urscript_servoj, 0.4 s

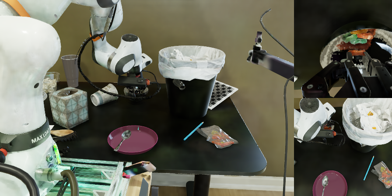R joints -17 56 7 -96 19 178 -32, 736 -158 39, 45 0 -89, 3 100 2, 26. Camera -532 -370 562, 91 11 -40, 13 -99 0
servoj([-0.2993, 0.9853, 0.1210, -1.6756, 0.3355, 3.1109, -0.5656])
rq_move(180)

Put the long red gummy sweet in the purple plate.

servoj([-0.2968, 0.7102, 0.0833, -1.9472, 0.3481, 3.0057, -0.5466])
rq_move(211)
